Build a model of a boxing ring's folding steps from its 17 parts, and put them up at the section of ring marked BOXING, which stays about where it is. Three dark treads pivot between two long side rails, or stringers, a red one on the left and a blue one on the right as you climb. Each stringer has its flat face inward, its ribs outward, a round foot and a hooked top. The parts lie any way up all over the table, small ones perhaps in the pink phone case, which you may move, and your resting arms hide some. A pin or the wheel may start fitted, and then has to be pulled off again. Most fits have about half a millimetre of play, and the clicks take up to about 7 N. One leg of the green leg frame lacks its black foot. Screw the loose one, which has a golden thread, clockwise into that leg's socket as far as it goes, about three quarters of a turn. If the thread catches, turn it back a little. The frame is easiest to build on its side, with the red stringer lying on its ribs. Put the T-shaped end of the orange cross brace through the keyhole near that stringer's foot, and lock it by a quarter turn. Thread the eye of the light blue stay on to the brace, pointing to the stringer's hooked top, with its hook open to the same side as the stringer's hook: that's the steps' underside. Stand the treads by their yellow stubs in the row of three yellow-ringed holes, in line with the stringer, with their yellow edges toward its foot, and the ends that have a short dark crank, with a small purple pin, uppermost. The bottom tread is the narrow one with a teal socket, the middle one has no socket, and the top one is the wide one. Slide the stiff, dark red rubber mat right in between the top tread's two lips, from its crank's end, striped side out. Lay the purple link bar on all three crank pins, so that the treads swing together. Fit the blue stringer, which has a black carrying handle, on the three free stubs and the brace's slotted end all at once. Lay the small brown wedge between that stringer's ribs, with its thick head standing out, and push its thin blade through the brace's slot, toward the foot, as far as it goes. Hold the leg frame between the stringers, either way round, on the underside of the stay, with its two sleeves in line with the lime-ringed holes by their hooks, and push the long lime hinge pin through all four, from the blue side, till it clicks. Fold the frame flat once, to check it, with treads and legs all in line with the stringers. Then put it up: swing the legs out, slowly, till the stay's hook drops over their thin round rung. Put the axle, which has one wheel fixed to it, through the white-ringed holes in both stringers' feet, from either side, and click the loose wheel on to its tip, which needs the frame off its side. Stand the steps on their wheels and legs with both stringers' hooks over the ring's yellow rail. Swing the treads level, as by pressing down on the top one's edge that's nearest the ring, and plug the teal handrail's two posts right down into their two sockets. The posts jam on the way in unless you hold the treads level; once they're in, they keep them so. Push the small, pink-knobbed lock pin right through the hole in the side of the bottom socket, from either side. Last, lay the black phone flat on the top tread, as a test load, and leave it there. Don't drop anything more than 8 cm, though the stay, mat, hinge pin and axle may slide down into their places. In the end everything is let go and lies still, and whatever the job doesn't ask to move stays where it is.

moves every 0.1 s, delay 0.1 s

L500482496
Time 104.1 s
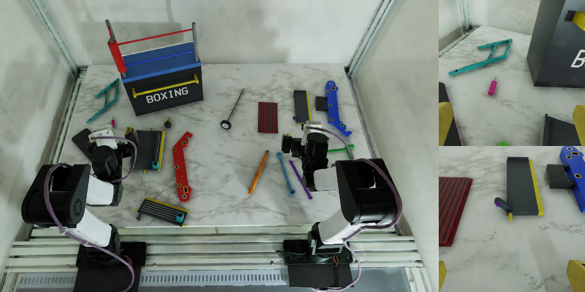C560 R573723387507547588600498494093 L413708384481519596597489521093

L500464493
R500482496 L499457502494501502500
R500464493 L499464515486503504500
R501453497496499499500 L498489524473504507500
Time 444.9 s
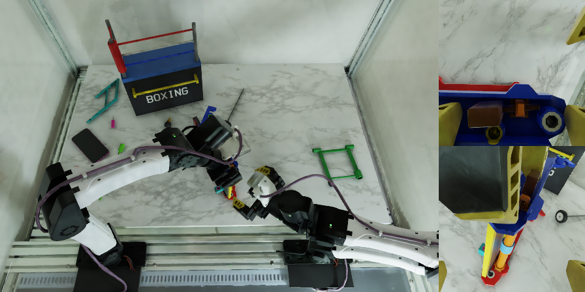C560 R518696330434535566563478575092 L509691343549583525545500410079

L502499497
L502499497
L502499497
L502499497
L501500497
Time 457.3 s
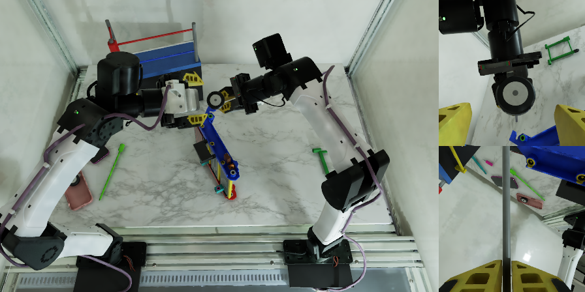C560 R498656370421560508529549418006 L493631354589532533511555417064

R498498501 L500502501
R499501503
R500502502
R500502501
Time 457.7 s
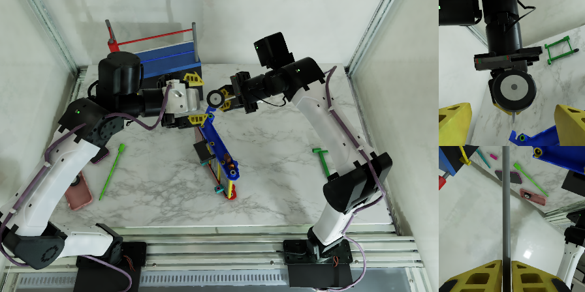C560 R498653369419558509528551419006 L493631354588533533511554417064

R500502501
R500502501
R500502501
R500502501
R500502501
R500502501
R500502501 L505502502
R500502501 L510504504
R500502501 L512505505
R500502501 L513503506
R500502501 L512501507
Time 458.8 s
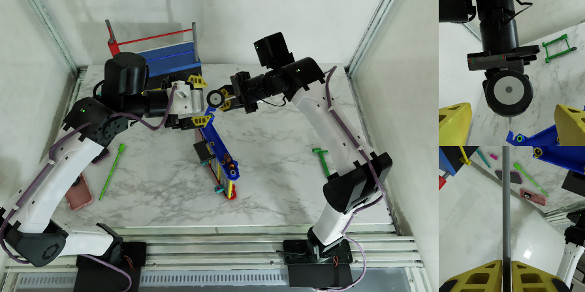C560 R498653369419558509528551419006 L495634354588535532510553416064

L511499507
L511497507502499497500
L511497507502499497500
L512497507502499497500
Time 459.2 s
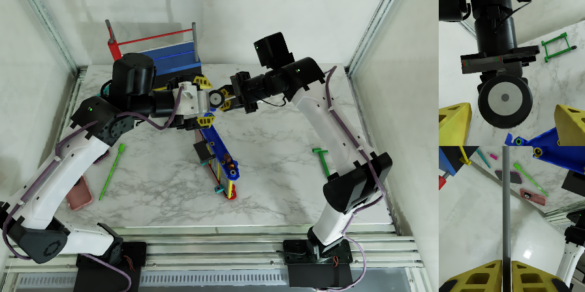C560 R498653369419558509528551419006 L497635355588536532509553416064

L512497507501499497500
L511496507502499497500
L511495507502499496500
L511494507502499496500
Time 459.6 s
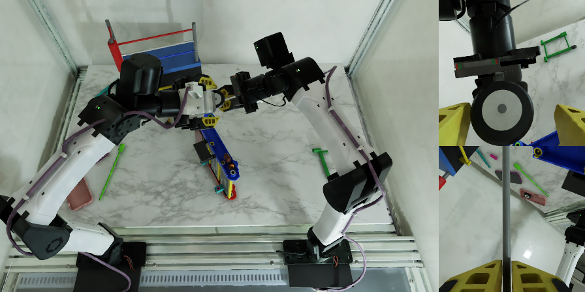C560 R498654369419558509528551419006 L500637356587537532508553415064

L512494507502499496500
L509494506502499496500
L507492505502499496500
L504490504503499496500
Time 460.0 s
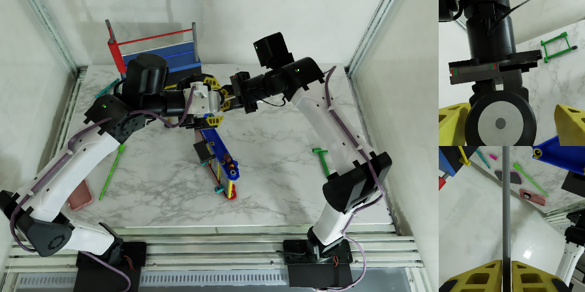C560 R497654369419558508528551419006 L502638357587537531508553415064

L504490503503499496500
L504491503502499496460
L504491503502499496460
L504493501501500497460
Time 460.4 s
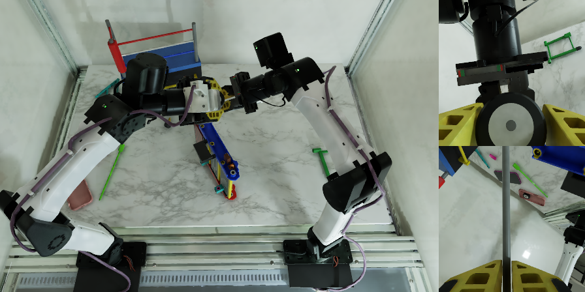C560 R497654369419559508529551419006 L502637358587536533510554416042

L504494499501501497460
L504495499501501497460
L504495499501501497460
L504495499
L504495499
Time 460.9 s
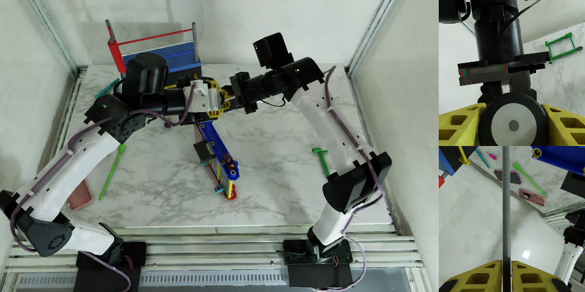C560 R497654369419559508529551419006 L502637358587536534510554416040

L503495499
L503495499
L503495498
L502496498
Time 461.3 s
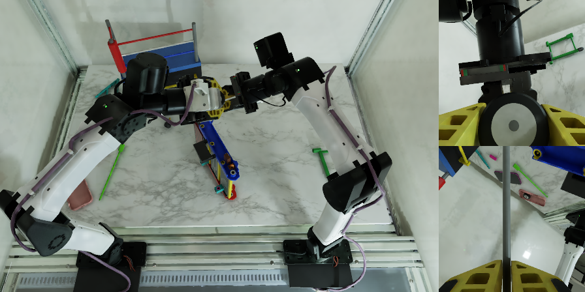C560 R498654369419559508529551419005 L502637359587535534511553416040

L502496498
L502496498
L501496497
L501496497
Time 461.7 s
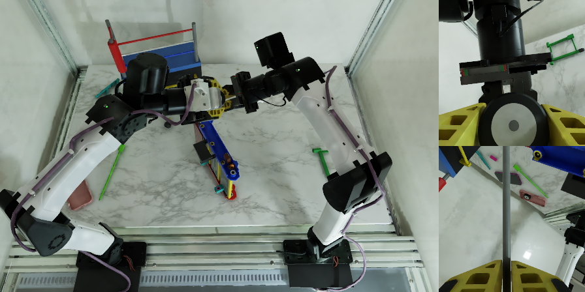C560 R498654370420559509528551419005 L503637359587535534512553416040

L501496497
L501496497
L501496497
R499499499500500500516 L501496497
R499500499500500500516 L501496497
R499499499500499500512 L500497498
L491511504496496505490
R502500502 L488518506494494508490
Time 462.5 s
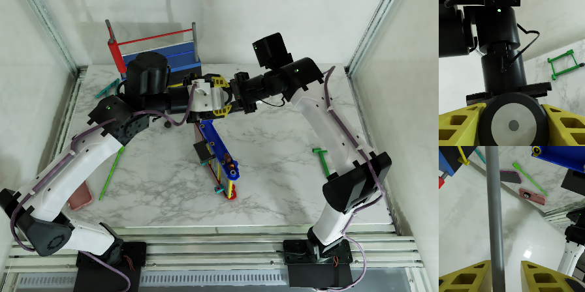C560 R497654369419559508528550418020 L507631356592526530510558419040

R503499502 L488518506494494508490
R514490500 L488518506494494508490
R524482498 L490517505494495507490
R534478494 L492515502495496506490
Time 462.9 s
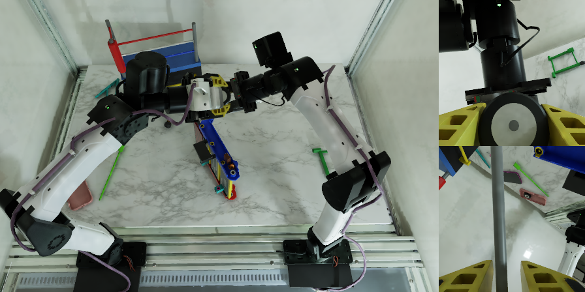C560 R498652370419558509528551419020 L505633357591528531511557418040

R538479489 L495512500496498505490
R526490486496497499500 L496510498497499504490
R513499486495496499500 L498506497498500503490
R505513485505488498540 L502500491493492499490
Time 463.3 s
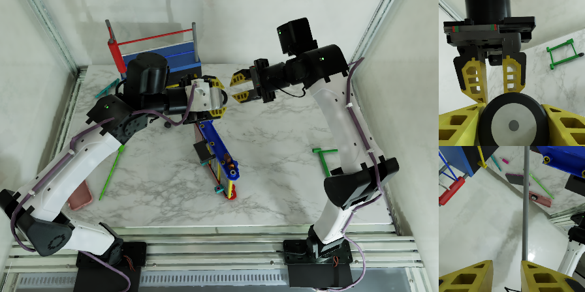C560 R508644372419558514525555421020 L504636358588533533511554417040

R503518487517480499540 L506496485488484495490
R504524487526475499540 L509493479483477492490
R504518488535472502534 L509494478479473490490
R506509488542471504525 L507500485476469491490
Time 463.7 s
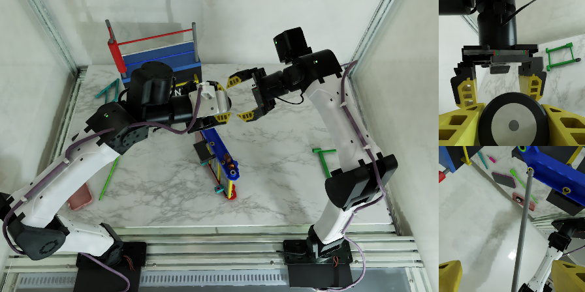C560 R508654369420560506540560431076 L506633352585534540522546414040

R506505488546470506508 L506503491475467491490
R505507488547470506500 L505501492476465491490
R505511488547470506500 L506501493476465491490
R505513487548470506500 L508507494475465492490
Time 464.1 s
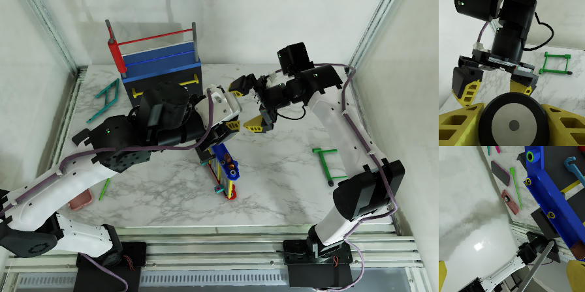C560 R510660367418557506552578464092 L509631344577537552544528415040

R506513486548471506500 L507512494475465493490
R506513484549471507500 L504522496479470495490
R506513483550472507500 L501530498484475497490
R506514482550472507500 L499528503490483499490
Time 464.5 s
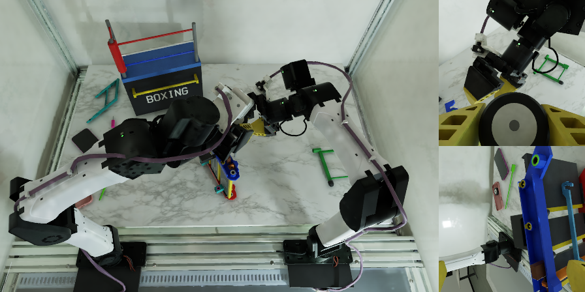C560 R513670363415552505552584516092 L512630339563544564569505428040

R506515481550473507500 L501521504494489500490
R507516480550474508500 L505519504497493501490
R507518478550474508500 L507519502498496503490
R507518476551475508500 L508518501498497503490
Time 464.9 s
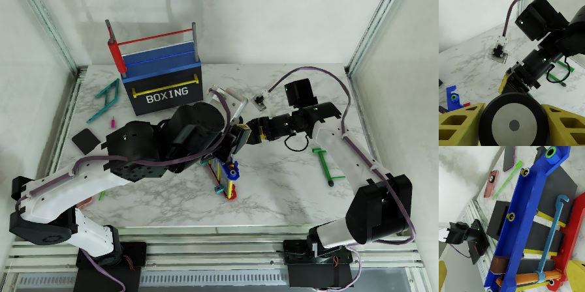C560 R515679358412548504540569560092 L510631340558546568577499436040

R507518475551475508500 L509519500498498503490
R507517474551476508500 L508518500498499503490
R507517474550477508500 L506512501
R506515475546479508500 L504503501
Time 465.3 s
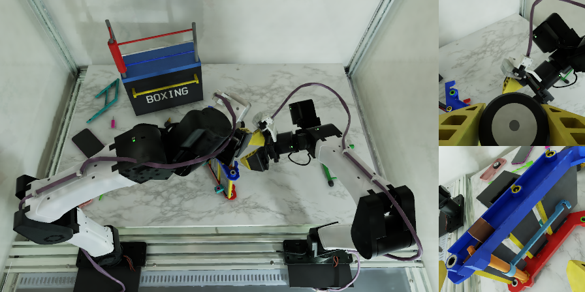C560 R518689351410543504521537590092 L511636340555549568578500437040

R505514476543481508500 L501497501
R503505483531486507500 L501496500
R501499488520491506500 L501496500
R500493493512494505500 L501496500
